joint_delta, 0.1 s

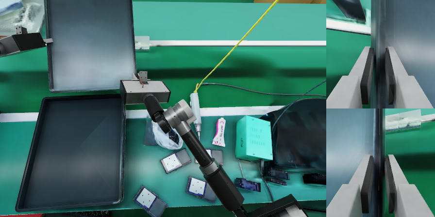R joints 149 -95 -128 -53 13 44 40, 793 2 194, 84 31 -44, 18 -93 -31, 9. L joints -143 -93 93 -53 -20 53 -4, 913 331 255, 76 -33 -56, -12 -92 37, 9. Camera 403 -68 741, 41 -5 -91, -4 -100 4

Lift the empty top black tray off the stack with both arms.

R513495501531502474496491 L475501504548488471519491
